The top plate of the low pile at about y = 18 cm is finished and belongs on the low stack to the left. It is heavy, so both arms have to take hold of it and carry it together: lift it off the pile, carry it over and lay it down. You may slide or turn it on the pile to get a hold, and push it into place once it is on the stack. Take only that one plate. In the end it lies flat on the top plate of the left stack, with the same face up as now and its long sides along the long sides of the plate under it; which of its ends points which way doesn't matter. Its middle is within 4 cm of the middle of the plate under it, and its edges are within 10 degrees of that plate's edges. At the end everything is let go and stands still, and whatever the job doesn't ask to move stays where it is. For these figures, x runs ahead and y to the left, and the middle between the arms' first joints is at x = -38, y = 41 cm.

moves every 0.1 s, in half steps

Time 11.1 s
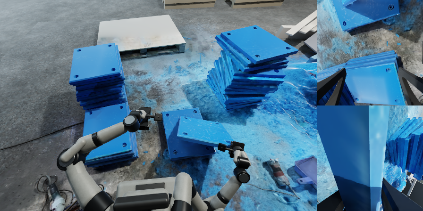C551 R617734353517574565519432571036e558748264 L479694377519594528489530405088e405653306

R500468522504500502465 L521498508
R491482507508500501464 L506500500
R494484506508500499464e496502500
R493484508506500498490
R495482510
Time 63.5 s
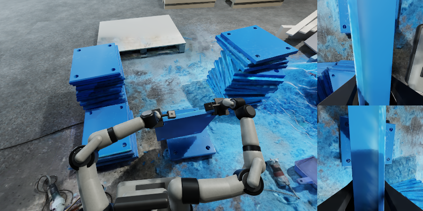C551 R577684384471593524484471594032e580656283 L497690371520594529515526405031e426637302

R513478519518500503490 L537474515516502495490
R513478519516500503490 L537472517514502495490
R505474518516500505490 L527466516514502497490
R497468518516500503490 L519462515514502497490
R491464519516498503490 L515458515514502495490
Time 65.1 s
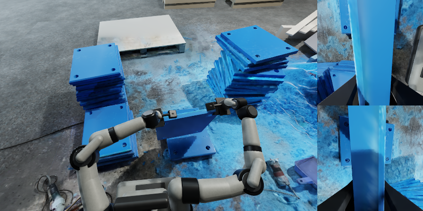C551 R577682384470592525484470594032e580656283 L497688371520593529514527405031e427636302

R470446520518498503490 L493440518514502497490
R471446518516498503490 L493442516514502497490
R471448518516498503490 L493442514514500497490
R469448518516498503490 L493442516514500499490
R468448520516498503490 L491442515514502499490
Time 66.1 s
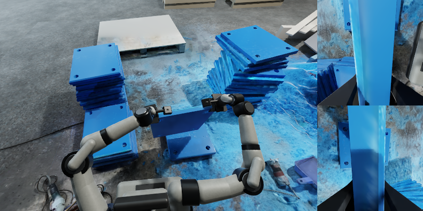C551 R570675384469592526485469594032e579655284 L490679371519593530515528405031e424633296

R466448520518498503490 L491444513516502499490
R467448518518498503490e490486501 L491444513514502499490
R466448520516498505490e490486501 L489444513514502499490
R466448520518498505490 L489444513514502499490
R464446521518498503490 L489442515516502499490
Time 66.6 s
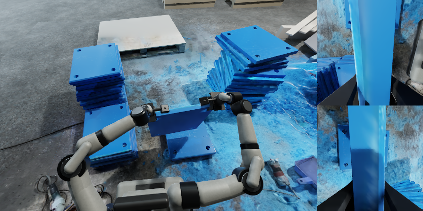C551 R566671384469591526485468593032e578653284 L486675371519593531515529405031e422631293

R464448519518498503490 L487444515516502499490
R462450519518498505490 L487446513514502499490
R462452519516496505490 L487446511514502499490
R462452519516496505490 L487446511514500499490
R462450519516498505490 L485446513514500501490
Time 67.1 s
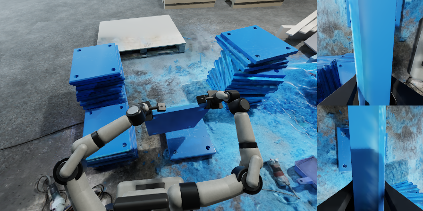C551 R562668385468591527484467593032e578652284 L482672372518593532515529406031e421631290

R463448517518498503490 L485444513514502501490
R461446517518498503490 L485444513516502499490
R461446517518498503490 L485444511516502499490
R461448517518498503490 L485446511514502501490
R461450517518496505490e488484501 L485446511514502501490
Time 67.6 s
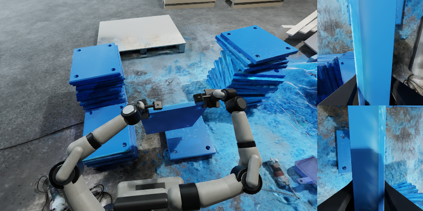C551 R558665385468591527485467593032e577651285 L478669372518593532514530406031e419630288

R461450517518496503490e486484503 L485446509514502501490
R461448517518498503490 L485446509514502499490
R458446519518498503490 L483444511516500501490
R458450519518496503490 L483446511516500501490
R458454519518496503490 L483448509514502501490
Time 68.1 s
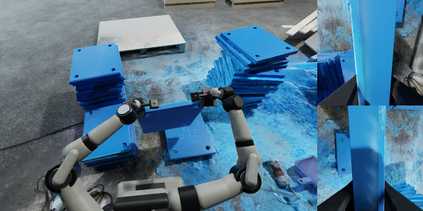C551 R553663385467590528485466593032e575650285 L473666372517593533515531406031e417629285

R459454517518498503490 L483450509514502501490
R459452517518498505490 L483448509514502501490
R459450517518498503490 L483446509516502501490
R456450519518496503490 L481446511516502501490
R456452519518496505490 L481448509516502501490
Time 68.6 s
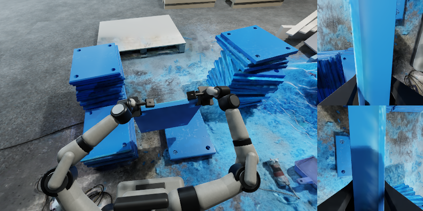C551 R548660385467590528485466593032e575649286 L468663372517593533515531406031e415629282

R459454517518498505490e486484501 L481448509514502501490
R459452515518498505490e484482499 L483448509514502501490
R459448517518498503490 L483446509516502501490
R459446517520498503490 L481444509516500501490
R459450517520498505490 L481446509516500501490
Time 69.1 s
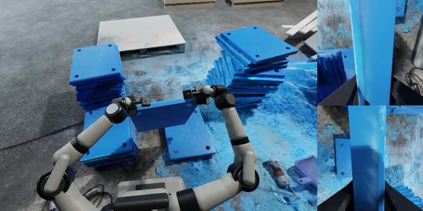C551 R543658385466590528485465593032e573647286 L463661372516593534514532406031e414629280

R459454517518498505490 L483448509516500501490e491500489
R463458517518498505490 L487452507514502501490
R465458517518498503490 L489454507514502501490
R473460516518498503490 L495456508514502501490
R475460516518498503490 L499458508514502501490
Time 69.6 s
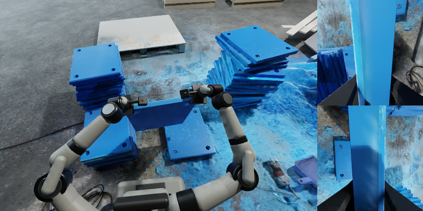C551 R540657385466589529485465592032e572647286 L460659372516593534515532407031e412630279

R479462516518498503490e488488499 L503458508514502501490
R479462516518498503490e488488499 L503458508514502501490
R479460516518498503490 L503458508514502499490
R481460517518498503490 L505458508514502499490
R481460517518498503490 L505458508514502499490
R481460517518498503490 L505458508514502499490
R481460517518498503490 L505458508514502499490
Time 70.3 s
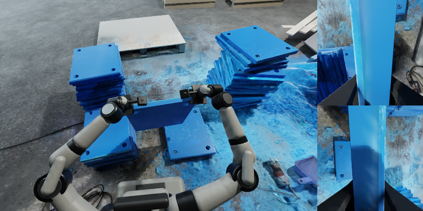C551 R540657385466589529485464592032e571646286 L459659372516592535514533407031e412630279

R481462519516498503490 L505462508512502501490
R481464519516498503490 L505464508512502501490
R481464517516498503490 L506464506512502501490
R481466515516498503490 L506466504512502499490
R483466515516498503490 L508466505512502499490
R483464515516498503490 L506466506512502499490
R483466515516498503490 L508466507512502499490
R483466515516498503490 L508466507512502499490
R483466515516498503490 L508466507512502499490
R483466515516498503490 L508466507512502499490
R483466515516498503490 L508466507512502499490
R483466515516498503490 L508466507512502499490
R500500500500500500490 L500500500500500500490
hold
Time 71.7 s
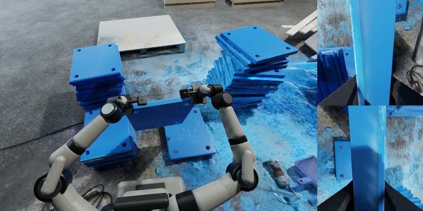C551 R540658385465590528486466593032e571646286 L459659372516593534514532406031e412630279

R508500503 L508502501
R515492509508500501490 L516496505
R519486513512500501490 L519488509510500501490
R521482514514500501490 L521486512510500501490
R521482514514500501490 L521488510510498501490
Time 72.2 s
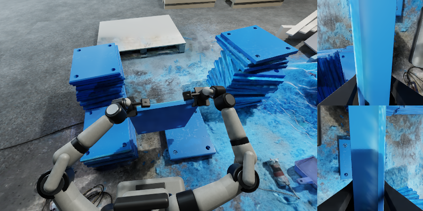C551 R544661384466591524485469594031e572646285 L464663371516594531514529405031e413630281

R523484514512500501490 L521490510510498501490
R523484516512500501490 L521492510510498501490
R521484516512500501490 L519490511510500501490
R523484514512500501490 L521490512508500501490
R525482512512500501490 L521490510508500501490
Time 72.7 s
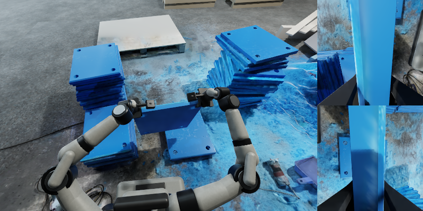C551 R550664384466591524485469594031e573647285 L469666371516594531514529405031e415630284

R525480512512500501490 L521490510508500501490
R525480512512500501490 L521492510510500501490
R515476513514500501490 L511488511510498501490
R505472512512502501490 L501484510510500503490
R499470512512502501490 L495480510508500503490
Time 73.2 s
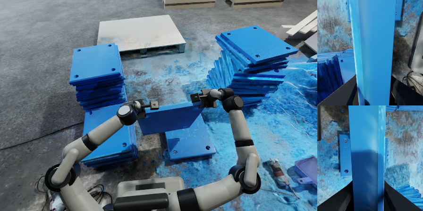C551 R554666384466591524485470594031e574648284 L474668371517594531514529405031e417630286

R497470514512500501490 L493480512508498503490
R497470514514500501490 L493480512510498503490
R497468514514500501490 L493478512510498503490
R497468514514500501490 L493480512510498503490
R495464516516500501490 L491478511510498503490
R495460516516500503490 L489476513512498503490
R491458517516500501490 L487474513510498503490
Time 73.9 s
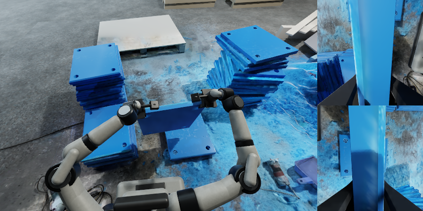C551 R554665384466591524485469594031e574648284 L473667371516593532514530406031e417630286

R491456517516500501490 L485472513510498501490
R487454515516500501490 L483470511510498501490
R487452515516502501490 L481468511510498501490
R483448515516502501490 L479464510510498501490
R481448515516500501490 L477462510510498501490
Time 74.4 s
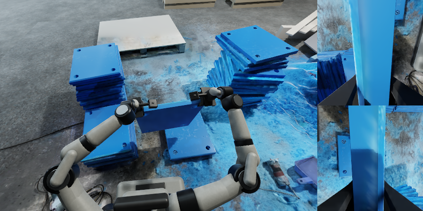C551 R551662385465590526485467593031e573647285 L471664372516593534514532406031e416630284

R481448515516500501490 L475462510510498501490
R481448515516500501490 L475464510508498501490
R479452514516500501490e484482499 L473466508508498501490
R477452514516500501490e484482497 L471468508510498501490
R473454514518500501490 L467470508510498501490
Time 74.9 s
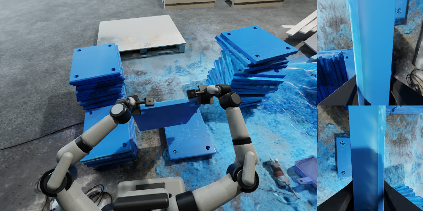C551 R547658385465590528485466593031e571645285 L467660372516592536514534407031e415629282

R469458516518500501490 L463470507510498501490
R465464515516500501490 L460476505510496501490
R461468515516500501490 L456480503508496501490
R457472515514500501490 L452484502506496500490
R455472515514500501490 L450482502506498500490
